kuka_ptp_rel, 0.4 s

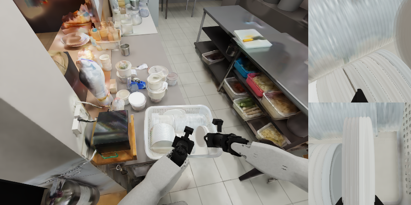R joints 6 -64 34 119 -94 -17 -43, 425 -284 185, 54 9 -84, -12 -97 -19, 23. L joints 7 11 -55 -92 26 34 -23, 460 -178 137, 64 -44 -63, -57 -82 0, 0. Torso joints -42. Base. Head -8 53. Camera 166 49 896, 60 -9 -79, -15 -99 0

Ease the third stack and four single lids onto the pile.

R: PTP_REL {A1 3.80, A2 -2.87, A3 -5.35, A4 6.68, A5 1.64, A6 5.62, A7 -3.28}
R: GRIP(17.5)
L: PTP_REL {A1 0.31, A2 -0.39, A3 0.21, A4 -1.10, A5 0.29, A6 3.44, A7 -0.85}
